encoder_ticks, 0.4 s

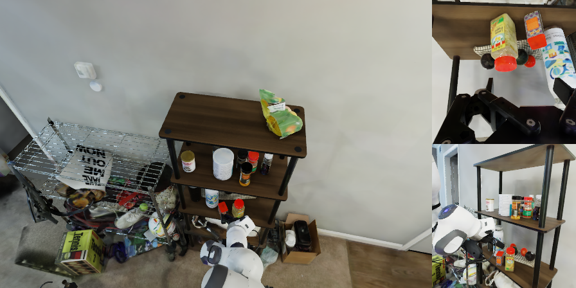R joints -77 18 65 -156 -12 212 -11, 564 -42 213, 75 12 -65, -11 99 5, 88. Camera -20 -75 1469, 63 15 -76, 23 -97 0
1176,2254,2784,274,1911,4457,1923,88

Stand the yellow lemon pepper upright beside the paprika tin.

1063,2117,2885,237,1855,4407,2070,87
